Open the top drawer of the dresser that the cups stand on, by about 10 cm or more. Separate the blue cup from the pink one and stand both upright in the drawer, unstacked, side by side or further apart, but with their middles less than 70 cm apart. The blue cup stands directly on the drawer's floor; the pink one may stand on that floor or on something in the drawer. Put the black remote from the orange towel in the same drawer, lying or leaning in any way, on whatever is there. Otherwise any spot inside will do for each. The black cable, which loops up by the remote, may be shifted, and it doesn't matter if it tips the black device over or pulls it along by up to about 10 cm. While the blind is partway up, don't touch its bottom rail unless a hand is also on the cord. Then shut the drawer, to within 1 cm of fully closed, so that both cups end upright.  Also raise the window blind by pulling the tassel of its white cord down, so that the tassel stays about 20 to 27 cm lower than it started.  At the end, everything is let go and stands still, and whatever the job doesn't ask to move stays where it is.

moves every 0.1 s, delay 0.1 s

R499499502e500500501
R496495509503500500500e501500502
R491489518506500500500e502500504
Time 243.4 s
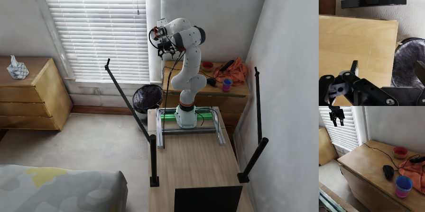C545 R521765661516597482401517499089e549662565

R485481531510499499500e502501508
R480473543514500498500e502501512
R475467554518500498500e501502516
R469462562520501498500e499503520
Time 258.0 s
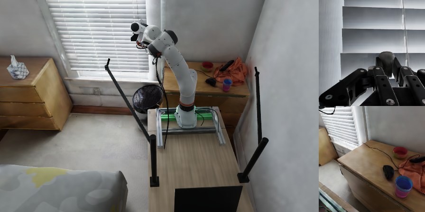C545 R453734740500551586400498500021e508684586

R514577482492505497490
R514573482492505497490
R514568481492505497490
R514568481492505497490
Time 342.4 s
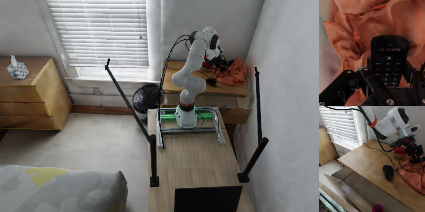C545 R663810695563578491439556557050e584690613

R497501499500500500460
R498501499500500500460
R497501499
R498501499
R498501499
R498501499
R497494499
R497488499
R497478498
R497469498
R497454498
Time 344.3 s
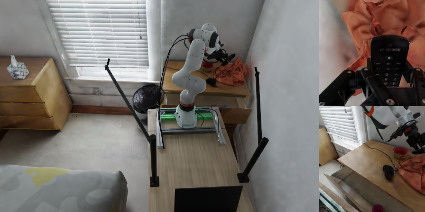C545 R663793695564576491441556557050e580682606

R499488497
R499488497
R500490498
R500494498
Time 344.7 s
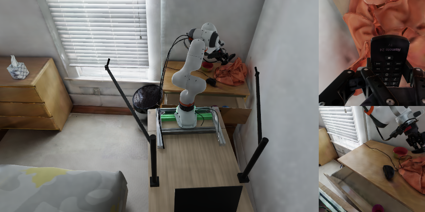C545 R662790694563577490440556557050e580682605

hold
R500502499
R500503500
R500503501
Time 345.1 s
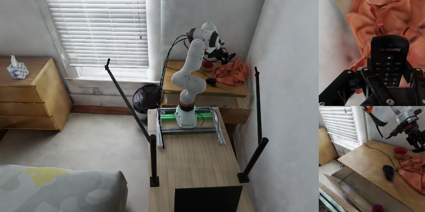C545 R662789694563577490439556556050e579681605

R500502502
R501501502
R501501502
R501501502
R501501502
R501501502
R501501502
R501501502
R501501502
R501501502
R501501502
R501501502
R494500489498498504490
R486499475496497508490
R485498473496496509490
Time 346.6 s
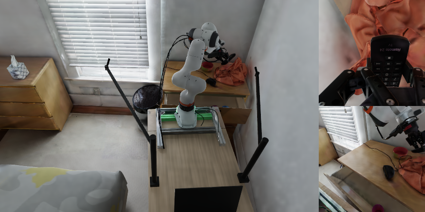C545 R662790693561579489438555556050e579680604

R480494463495495511490
R476491457494494512490
R471489451493493513490
R475490459495493510490
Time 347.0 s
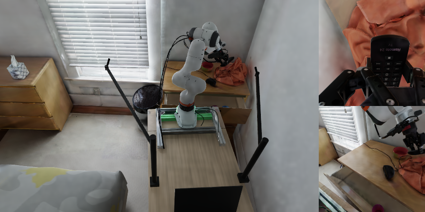C545 R657791684552584486431551551050e579677599

R474490457494493511490
R472490454494493512490
R470491450493493513490
R476491457494494510490
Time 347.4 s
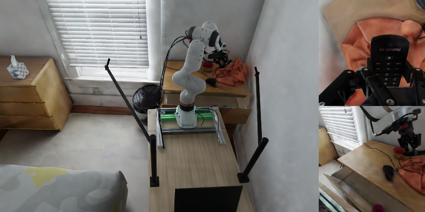C545 R651790674543589484423545544050e576672592

R475490455494494510490
R473490453493494511490
R470490448492494513490
R475490456493495510490
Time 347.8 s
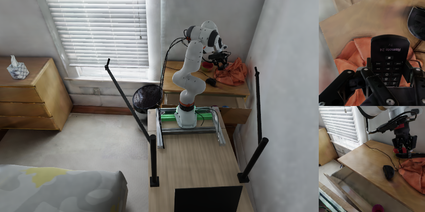C545 R645789663534592481416539538050e573669586

R475489455493494510490
R474489454493494511490
R471489449493493513490
R476490458494495510490
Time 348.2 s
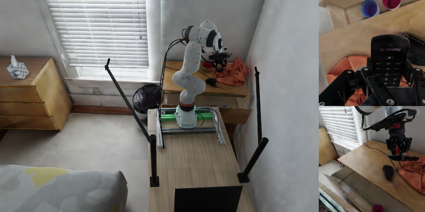C545 R639788652524594476410531532050e569666580

R476489456494494510490
R474490454494494511490
R471490450493494513490
R477491458495495510490
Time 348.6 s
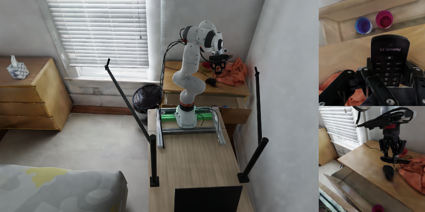C545 R633787642515594470406523526050e566664574

R478491457495495510490
R477492455494495511490
R474493450493494512490
R479493459495495510490
